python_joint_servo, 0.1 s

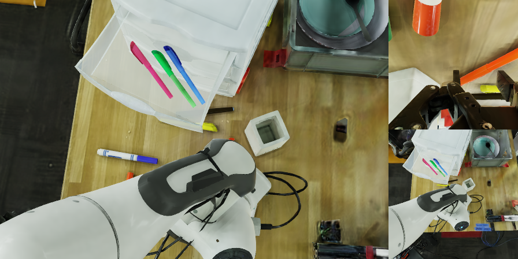R joints -16 49 -1 -100 80 144 -130, 682 -120 17, 46 44 -77, -68 73 0, 46. Camera 513 -197 955, 17 17 -97, 71 -70 0
arm.servo_j([-0.275, 0.848, -0.019, -1.751, 1.388, 2.508, -2.272])
arm.gripper.move(0.046)

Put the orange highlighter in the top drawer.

arm.servo_j([-0.273, 0.855, -0.018, -1.743, 1.390, 2.513, -2.271])
arm.gripper.move(0.042)
